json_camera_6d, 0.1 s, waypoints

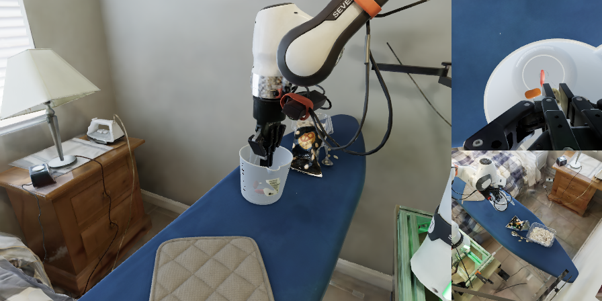R 100 28 733, 0 90 43, -62 34 -71, 13. Camera 432, -1 -90 -43
{"arm": {"position": [0.100, 0.028, 0.733], "rotation": [0.783, 0.271, -0.560, -0.622, 0.337, -0.707], "gripper": 0.013}}

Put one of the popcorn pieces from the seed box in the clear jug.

{"arm": {"position": [0.100, 0.058, 0.754], "rotation": [0.794, 0.252, -0.554, -0.608, 0.347, -0.714], "gripper": 0.013}}
